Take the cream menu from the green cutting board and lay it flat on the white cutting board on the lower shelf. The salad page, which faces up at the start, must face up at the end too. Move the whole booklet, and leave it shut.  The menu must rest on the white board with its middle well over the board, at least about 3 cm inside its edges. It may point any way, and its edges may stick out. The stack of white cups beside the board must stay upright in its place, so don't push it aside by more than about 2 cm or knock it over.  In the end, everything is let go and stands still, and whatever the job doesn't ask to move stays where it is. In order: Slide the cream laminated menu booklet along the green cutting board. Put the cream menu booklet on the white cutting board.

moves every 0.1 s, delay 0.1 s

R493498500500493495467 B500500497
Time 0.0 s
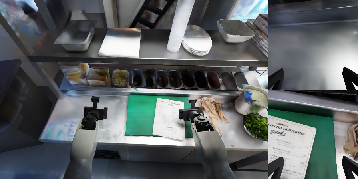C551 R588683358507562578599486502089e583651207 L445682360493563577599514498089e454651210 E500551

R486499500500487490467 L500497502
R486498500501480484481 L500497503
R489498500501477480500 L501499502
R489498500501474477500
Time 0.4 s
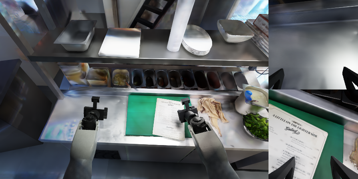C551 R573686358499561579592470524055e588652209 L438686361493563577599514498089e446654211 E500551

R489497502502472476500e564481515
R487497503502470475500e563477520
R488498502502469474500e562474525
R489499503502469473500e559471529
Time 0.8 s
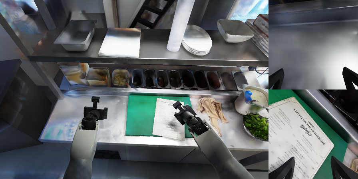C551 R566686358488561579568447551055e607646214 L438686361493563577599514498089e446654211 E500551

R490499503503468473500e554470532
R491499505503469473500e547470534
R493500506503470474500e538471535
R494500508503474477500
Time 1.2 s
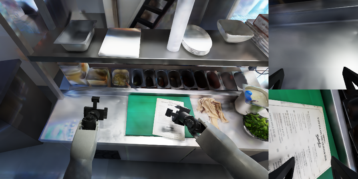C551 R558688356476565572519430569055e623636224 L438686361493563577599514498089e446654211 E500551

R493500509503476479500
R490506509502478481500
R488512508502479483500
R493514508502489490500
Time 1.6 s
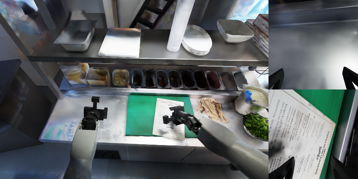C551 R554690357471570566480429567055e630630233 L438686361493563577599514498089e446654211 E500551

R497514507501498497500
R499514504
R498512502
R498511500
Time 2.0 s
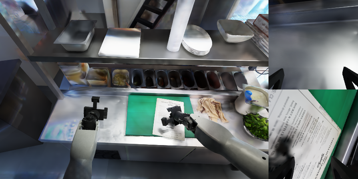C551 R553695359471571565472429565055e628630237 L438686361493563577599514498089e446654211 E500551

R499510501
R500509500
R500508498
R500508498
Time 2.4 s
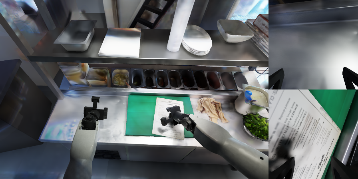C551 R552696360471569566472428563055e627631237 L438686361493563577599514498089e446654211 E500551

R501508498
R501508498
R501508497
R501507497
R501508497
R501508497
R501507497
R501507496
R501507496
R501507497
R501507497
R501507496
R501507496
R501507496
R501507496
R501507496
R501507496
R501507496
R501507496
R501507496
R501507496
R501507496
R501507496
R501507496
R501507496
R501507496
R501507496
R501507496
R501507496
R501507496
R501507496
R501507496
R501507496
R501507496
R501507496
R501507496
R501507496
R501507496
R502507496
R501507496
R501507496
R501507496
R501507496
R501507496
R501507496
R501507496
R501507496
R501507496
R501507496
R501507496
R501508495
R501510493
R501511487
R501512482
R500513475496500499500
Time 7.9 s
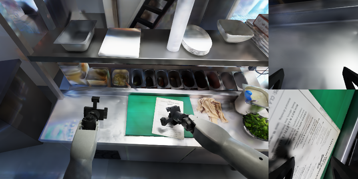C551 R552695360471568568472426562055e627631236 L438686361493563577599514498089e446654211 E500551

R500514471495499499500
R501513470495499499500
R502514470496500499500
R501514469495500499500
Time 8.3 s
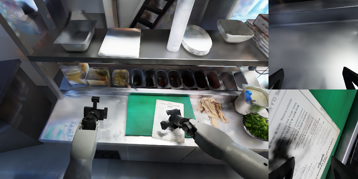C551 R551695354471568568472426562055e629630232 L438686361493563577599514498089e446654211 E500551

R501514469495499499500
R501513468495499499500
R501513468495500499500
R501513471495500499500
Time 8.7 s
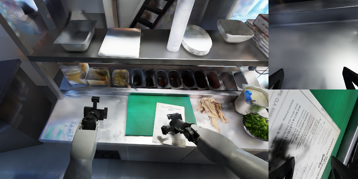C551 R551696347471568568472427562055e632629228 L438686361493563577599514498089e446654211 E500551

R501513475495500499500
R501513481495500499500
R501513485496500499500
R501513487496500499500
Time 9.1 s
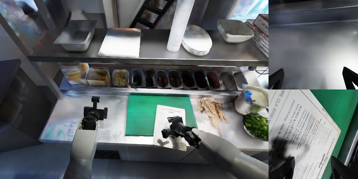C551 R551696343471568567472427562055e634628226 L438686361493563577599514498089e446654211 E500551

R501513487495500499500
R501513487495499499500
R501513487495499499500
R501512488495500499500
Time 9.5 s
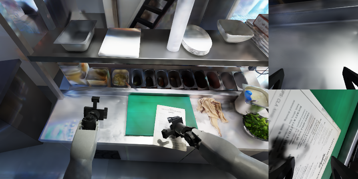C551 R551696342471568567472427562055e634628225 L438686361493563577599514498089e446654211 E500551

R501512489495500499500
R501512489496500499500
R501512489496500499500
R501512489496500499500
R501512489496500499500
R501512489496500499500
R501512489496500499500
R501512489496500499500
R501512489496500499500
R501506487496500500500
R502499486496500500500
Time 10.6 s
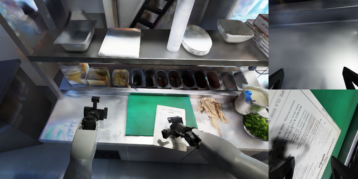C551 R551696342471568567472427562055e635627224 L438686361493563577599514498089e446654211 E500551

R505488473496500499500
R508476466
R510474465507501502500
R509478476512501504500
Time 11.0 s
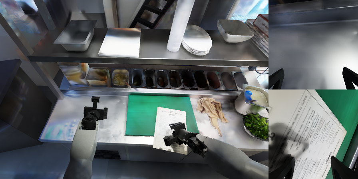C551 R553692329471572563471431566055e640623219 L438686361493563577599514498089e446654211 E500551

R509484474513502505500
R507485476512502504500
R506486474513502505500
R506487481513502504500
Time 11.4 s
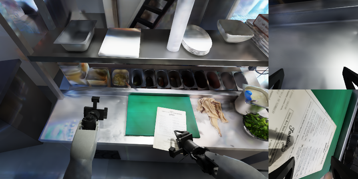C551 R555688317468560574478420555055e646617208 L438686361493563577599514498089e446654211 E500551

R507487479515503504500
R505489481513503504500
R505491476514503505500
R505492482512502504500
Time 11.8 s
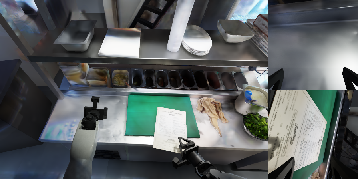C551 R558685308468544584485410541055e648614198 L438686361493563577599514498089e446654211 E500551

R507492477516502505500
R506493483513502504500
R508498472515503505500
R508499462520504507500
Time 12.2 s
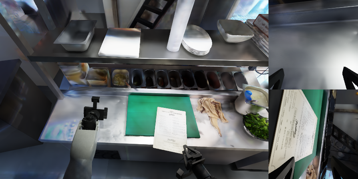C551 R561683298469523592493403521055e647613187 L438686361493563577599514498089e446654211 E500551

R507509462517503506500
R504521468509502504500
R502512489506502503500e481513481
R501504504505501501500e484512488
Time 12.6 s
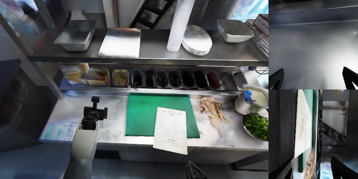C551 R564691283471507595499400507055e642616178 L438686361493563577599514498089e446654211 E500551

R499498507504501501500
R499494506503500501500
R500491507503500500500
R500491507503500500500
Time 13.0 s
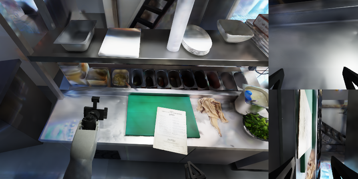C551 R564692284472506596500400507055e639618176 L438686361493563577599514498089e446654211 E500551

R501491507504500500500
R501491507504500501500
R500493504
R500496504
R500497503
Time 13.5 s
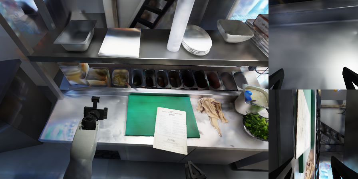C551 R563691284471505596500400505055e639618176 L438686361493563577599514498089e446654211 E500551

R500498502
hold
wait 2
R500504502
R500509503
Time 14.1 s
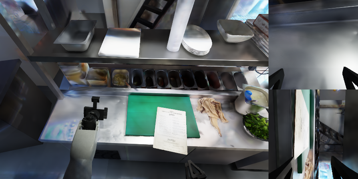C551 R564691285471504596500400504055e638619176 L438686361493563577599514498089e446654211 E500551

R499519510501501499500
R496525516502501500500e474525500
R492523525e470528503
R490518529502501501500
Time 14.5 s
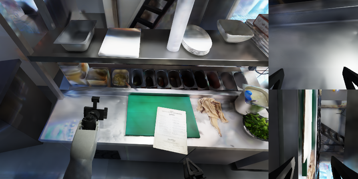C551 R564698290472502596499400502055e633624178 L438686361493563577599514498089e446654211 E500551

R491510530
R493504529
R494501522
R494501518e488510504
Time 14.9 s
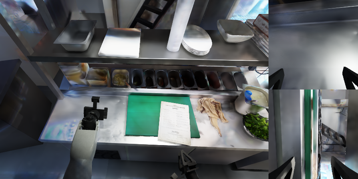C551 R561700302473499596500400499055e625632182 L438686361493563577599514498089e446654211 E500551

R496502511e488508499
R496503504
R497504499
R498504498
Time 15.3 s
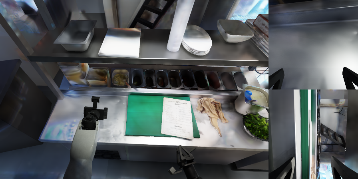C551 R559700306473499596500400499055e622634183 L438686361493563577599514498089e446654211 E500551

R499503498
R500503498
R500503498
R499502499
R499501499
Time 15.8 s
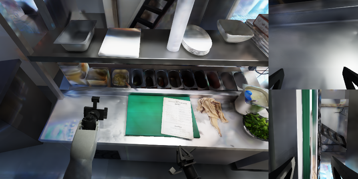C551 R559701306473499596500400499055e622634183 L438686361493563577599514498089e446654211 E500551

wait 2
R500493499
R500486498
R502472503495499498500
R505464510490498496500
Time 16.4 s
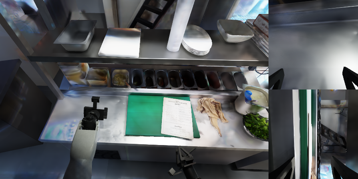C551 R557698305471502596500400503055e625632183 L438686361493563577599514498089e446654211 E500551

R509458528486497494500
R512462543481497492500
R510470552481496492500
R507476543489497494500
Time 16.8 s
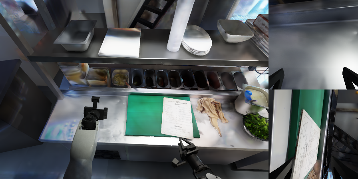C551 R560688314469531590490405529055e638624189 L438686361493563577599514498089e446654211 E500551

R506485539489497495500
R503491530488497496500
R503494533487498496500
R504492537490498496500
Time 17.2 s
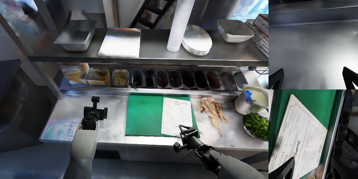C551 R562685327469551580481414547055e642622203 L438686361493563577599514498089e446654211 E500551

R504494540490498496500
R504496538489498496500
R502502542490498497500
R501500536496499498500
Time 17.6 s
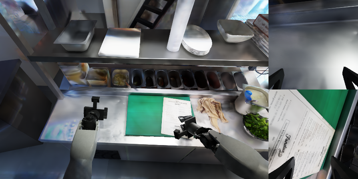C551 R565685341470566569473425560055e641623216 L438686361493563577599514498089e446654211 E500551

R502504540496500499500
R499506528496500499500
R501512529
R498514530
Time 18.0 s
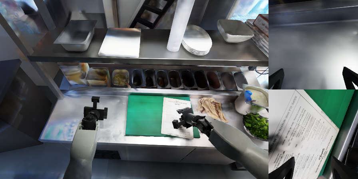C551 R566689353472571564471430565055e635627226 L438686361493563577599514498089e446654211 E500551

R499520520
R497515512
R496510505
R500509503
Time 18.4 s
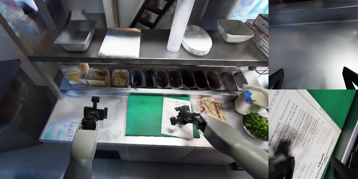C551 R566696360471571565471429565055e630630231 L438686361493563577599514498089e446654211 E500551

R500508502
R500510500
R500508499
R501508497
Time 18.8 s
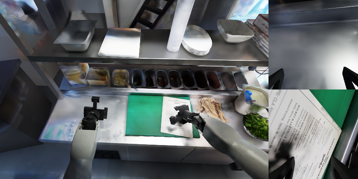C551 R565696362471569566472428563055e629631232 L438686361493563577599514498089e446654211 E500551

R501508496
R501508496
R501508496
R501507496
R501507496
R501507496
R501507496
R501507496
R501507496
R501507496
R501507496
R501508493
R501508490
R501509482
R500510475
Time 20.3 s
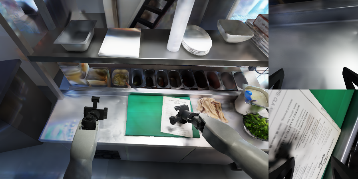C551 R565696362471568567472427562055e629631231 L438686361493563577599514498089e446654211 E500551

R501510469497499500500
R502510467497499500500
R503510467497500500500
R502510467496500499500
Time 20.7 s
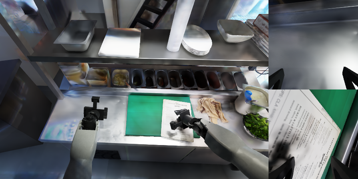C551 R565695352470567568472426561055e633629225 L438686361493563577599514498089e446654211 E500551

R502511466496500499500
R501510466496500500500
R502511469496500500500
R502511473496500499500
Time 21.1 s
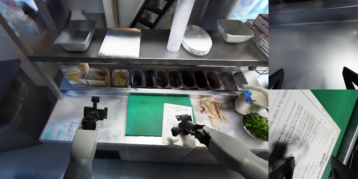C551 R565695345470567568472426561055e636627220 L438686361493563577599514498089e446654211 E500551

R502504480496500499500
R502496484496500499500
R505483476497500500500
R508470469
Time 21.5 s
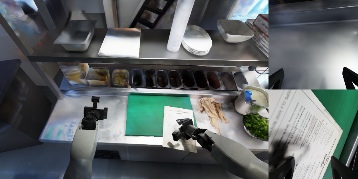C551 R565695337471570565471429564055e640624215 L438686361493563577599514498089e446654211 E500551

R511473467505501502500
R511481472510501503500
R509491467510502503500
R507493465508501503500
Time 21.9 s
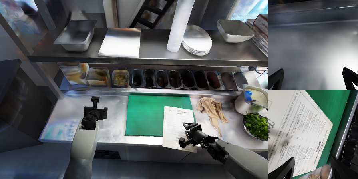C551 R569685327470563572474422557055e648615206 L438686361493563577599514498089e446654211 E500551

R506491468511501505500
R509492474511502504500
R510495472512503504500
R506496473511502504500
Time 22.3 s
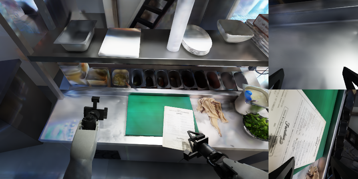C551 R571682315468548581481412544055e652609196 L438686361493563577599514498089e446654211 E500551

R506498468512502505500
R506498475511502504500
R509499470514502505500
R508500477510502504500
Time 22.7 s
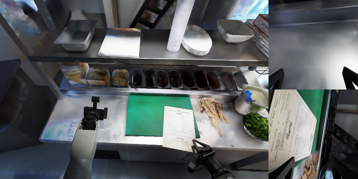C551 R574680303467527591490404525055e652606185 L438686361493563577599514498089e446654211 E500551

R508505467512502505500
R510506457518503507500
R510517457515503507500
R506529464507502505500e472518468
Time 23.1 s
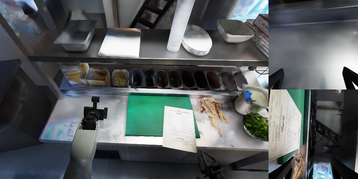C551 R578680291469506595497400505055e648607177 L438686361493563577599514498089e446654211 E500551

R503519485504502502500e476517478
R502510499503502501500
R499502503
R502498505
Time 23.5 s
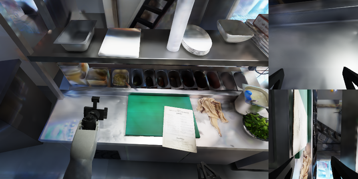C551 R579690283470501595500400501055e640612169 L438686361493563577599514498089e446654211 E500551

R501496504
R501495504
R500496503
R500497502
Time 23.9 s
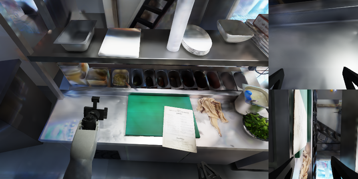C551 R579689284470501595500400501055e640613169 L438686361493563577599514498089e446654211 E500551

hold
hold
hold
R501505502
R502510504
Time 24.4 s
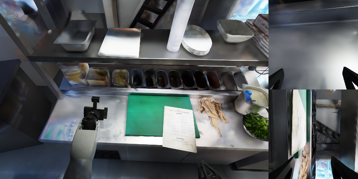C551 R579689284470500595500400500055e640613170 L438686361493563577599514498089e446654211 E500551

R503521511
R502528517e475526500
R498527525499501500500e470531503
R495523530
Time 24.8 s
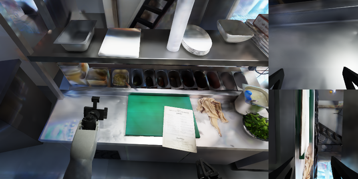C551 R581697289469500595499400500055e635619172 L438686361493563577599514498089e446654211 E500551

R490513530
R492506531
R494502525
R494501521e486513505
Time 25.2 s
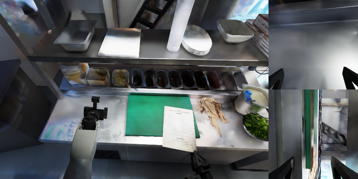C551 R579701301471500596500400500055e628628176 L438686361493563577599514498089e446654211 E500551

R494502512e486510500
R494504504
R495504499
R499503499
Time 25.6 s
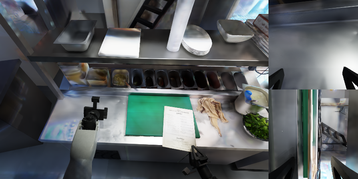C551 R577701306471499596500400499055e625631177 L438686361493563577599514498089e446654211 E500551

R500502499
R499503499
R499503498
R499502499
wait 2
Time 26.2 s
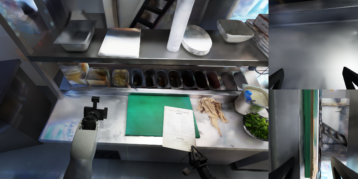C551 R577701306471500596500400500055e624631177 L438686361493563577599514498089e446654211 E500551

hold
R500501499500500500460
R500500500500500500460
R500500500500500500460
